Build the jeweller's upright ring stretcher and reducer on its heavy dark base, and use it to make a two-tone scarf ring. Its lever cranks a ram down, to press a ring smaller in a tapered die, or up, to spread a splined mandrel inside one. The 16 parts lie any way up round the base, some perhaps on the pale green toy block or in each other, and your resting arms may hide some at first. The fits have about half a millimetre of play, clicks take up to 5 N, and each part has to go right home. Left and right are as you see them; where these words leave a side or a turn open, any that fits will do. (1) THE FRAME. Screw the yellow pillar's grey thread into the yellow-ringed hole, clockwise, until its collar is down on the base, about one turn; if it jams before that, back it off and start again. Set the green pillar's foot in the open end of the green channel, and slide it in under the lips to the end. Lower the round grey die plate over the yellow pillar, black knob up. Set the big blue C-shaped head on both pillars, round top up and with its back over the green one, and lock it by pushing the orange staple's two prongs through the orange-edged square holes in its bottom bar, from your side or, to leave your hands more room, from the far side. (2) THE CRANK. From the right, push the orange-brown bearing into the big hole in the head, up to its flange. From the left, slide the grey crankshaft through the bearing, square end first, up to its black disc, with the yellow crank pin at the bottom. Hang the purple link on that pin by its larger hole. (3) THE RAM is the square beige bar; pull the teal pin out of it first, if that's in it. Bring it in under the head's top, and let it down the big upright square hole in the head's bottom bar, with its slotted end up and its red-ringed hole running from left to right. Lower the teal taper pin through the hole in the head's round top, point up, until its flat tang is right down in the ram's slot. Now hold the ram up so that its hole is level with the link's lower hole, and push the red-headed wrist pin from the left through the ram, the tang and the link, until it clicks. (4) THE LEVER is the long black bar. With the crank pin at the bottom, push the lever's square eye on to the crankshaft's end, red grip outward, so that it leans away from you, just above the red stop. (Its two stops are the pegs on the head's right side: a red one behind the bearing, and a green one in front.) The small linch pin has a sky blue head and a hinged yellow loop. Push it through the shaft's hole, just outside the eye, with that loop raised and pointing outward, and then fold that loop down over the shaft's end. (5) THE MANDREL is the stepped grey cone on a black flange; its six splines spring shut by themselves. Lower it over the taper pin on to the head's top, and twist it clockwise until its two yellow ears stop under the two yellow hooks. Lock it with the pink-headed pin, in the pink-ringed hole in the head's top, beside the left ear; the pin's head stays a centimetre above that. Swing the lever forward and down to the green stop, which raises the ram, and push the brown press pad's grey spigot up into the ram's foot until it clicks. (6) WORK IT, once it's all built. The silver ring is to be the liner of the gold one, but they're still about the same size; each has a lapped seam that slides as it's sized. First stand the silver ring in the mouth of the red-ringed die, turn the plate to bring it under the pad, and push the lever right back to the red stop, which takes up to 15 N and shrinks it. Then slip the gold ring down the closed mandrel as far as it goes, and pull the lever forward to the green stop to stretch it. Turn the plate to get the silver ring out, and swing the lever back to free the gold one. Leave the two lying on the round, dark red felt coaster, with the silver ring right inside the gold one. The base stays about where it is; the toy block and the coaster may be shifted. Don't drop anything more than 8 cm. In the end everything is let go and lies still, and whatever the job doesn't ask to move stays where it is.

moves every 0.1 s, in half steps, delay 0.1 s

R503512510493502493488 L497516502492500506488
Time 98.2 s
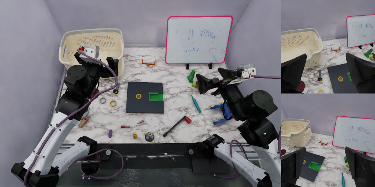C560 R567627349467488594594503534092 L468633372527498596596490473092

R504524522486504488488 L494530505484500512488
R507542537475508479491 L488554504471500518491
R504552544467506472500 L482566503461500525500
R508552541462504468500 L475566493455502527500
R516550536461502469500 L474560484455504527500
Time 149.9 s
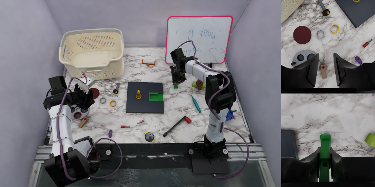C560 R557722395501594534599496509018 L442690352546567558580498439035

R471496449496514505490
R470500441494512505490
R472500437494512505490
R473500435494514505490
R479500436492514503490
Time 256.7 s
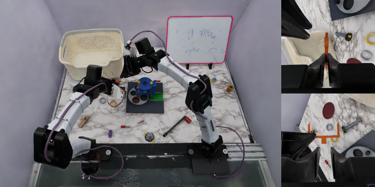C560 R479684385418556511552565555026 L467691377550568554482569430008

R511508477497494495500 L501494502
R511514477495494496500
R509512479497494495500
R509508481498496497500
R503494488
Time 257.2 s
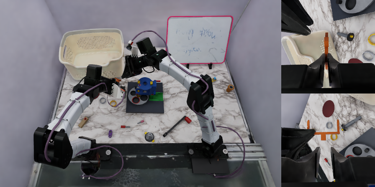C560 R480687383419558508553565554026 L467690378550567555482570431008

R501486492
R498486497
R496494498
hold
R497504500
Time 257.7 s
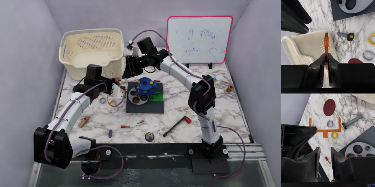C560 R481684382419558508552565556026 L467690378550567555482570431008

R498504501
R500504503
R500504503
R500504503
R500504503
R500504503
R500504503
R500504503
R508496504506496505500 L497502500
R515490507513492511500 L496502501
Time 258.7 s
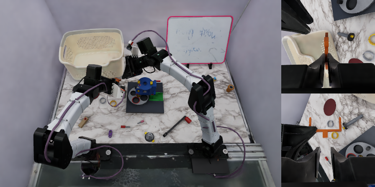C560 R481685382419557508551565556026 L467690378550567555482570431008

R529480506524484520500 L496502501
R539456506535480529500
R550436511546478536500 L511506487497500492494
R550426511552476539500 L521512475493502483494
R547430503557474538500 L536518454487504468494
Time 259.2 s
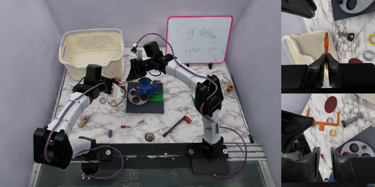C560 R488684380412548506539562568026 L467689377551566555484570431008

R545442497558472537500 L546530437480506458494
R547454491557472535500 L554544422473508453494
R551458488558474532500 L558546419471508449494
R553460484559476531500 L554538432473510455494
R552458477561476530500 L546530445476508460494
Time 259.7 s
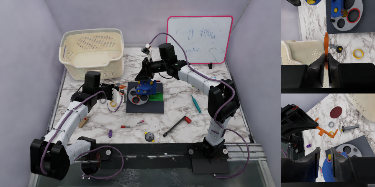C560 R498680377405530504518546587026 L474692365567557548500564424008

R552460473563476529500 L541526454478510466494
R554466469563478529500 L538528453481510470494
R554474466561478527500 L540528456480510472494
R556480462562480525500 L544524461479510474494
R554488459562480525500 L546522465480512475494
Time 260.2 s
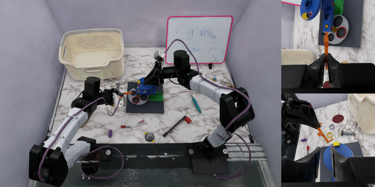C560 R509677369401515499502518598026 L481693359578549540507556418008

R553498454562480522500 L545524467480512475494
R549520455558482520500 L542528465479512478494
R546538457556484516500 L537528466478510479494
R537542466548488515500 L531526471480510482494
R534546466544490513500 L524526475482508486494
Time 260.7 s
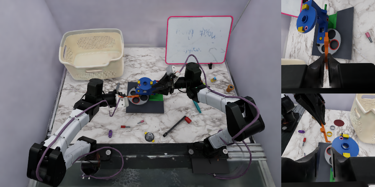C560 R519683359400505492491488599026 L487692354585541532510548413008

R533544464541490512500 L521528478483508490494
R534552458541492512500 L518530477485508493494
R527538469533494508500 L513532481487506495494
R515520487523496505500 L512532479488506494494
R506506505515500504500 L515532477485506493494
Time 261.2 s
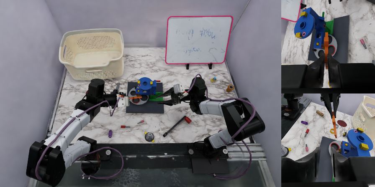C560 R524691350401501486486468594026 L490692353588538529510544411008

R504504512506502501500 L522534482487508489494
R504510512 L526530491489508488494
R505514511494504499500 L527532500492506486494
R505516511493504497500 L530530503495506486494
R504514509493504497500 L530526503497506485494
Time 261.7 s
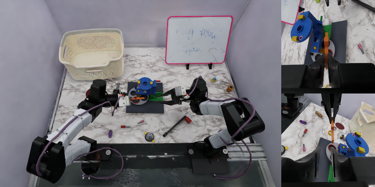C560 R524691351401500486487462591026 L494694353590534526511540409008

R502510503493502497500 L529520506497506485494
R501508502494502499500 L529520506498506484494
R500506503 L528520505498504484494
R500506503 L526520499498506484494
L524518495498506484494
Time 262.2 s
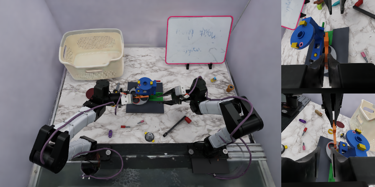C560 R524692351401501486487464593026 L499694356593526524513538408008

L521516492500506486494
L522518489500508486494
L522518486498508487494
L521518488498506487494
L519518486498506487494
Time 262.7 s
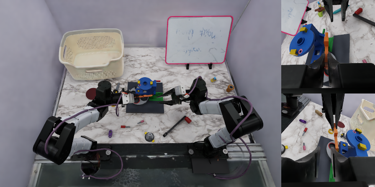C560 R524692351401501486487464593026 L504694356596518522514537408008

L519518486498506487494
L516518484498506487494
L515518480498508487494
L511516475498508487494
L511514475498508487494
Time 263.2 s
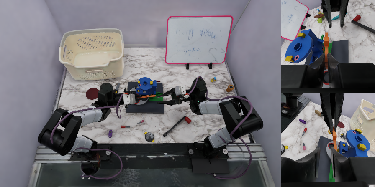C560 R524692351401501487487464593026 L507694356598511518513536408008

L510514473498508487494
L510512473498508487494
L509514471498508487494
L509512471498506487494
L504512475499504491494
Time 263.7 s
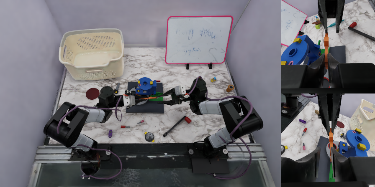C560 R524692352401501487487464593026 L510694353599503514512534407008

L500512480498502494494
L495512486
L493518487
L493522487
L492524489
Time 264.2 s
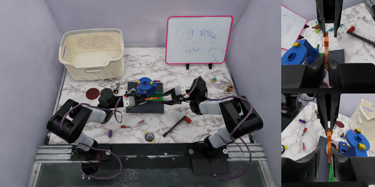C560 R524692352401501487488464593026 L511693352599499512512535407008

L493522490
L497514495
L497504500
hold
hold
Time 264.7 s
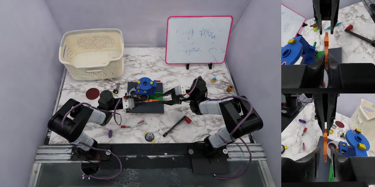C560 R524692352401501487488464593026 L510695350599500512511533406008

hold
R485500496
R474498494498500501500
R472498495
R470496497
R474492501500504503500
R472488503
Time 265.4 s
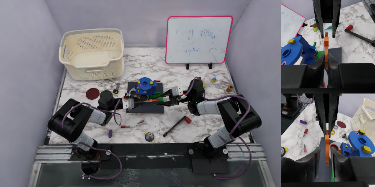C560 R521693350401501487487467593026 L510696350599500512511533406008

R472488503
R475486503
R476484505505502504500
R475482506505502504500
R480482507506500505500
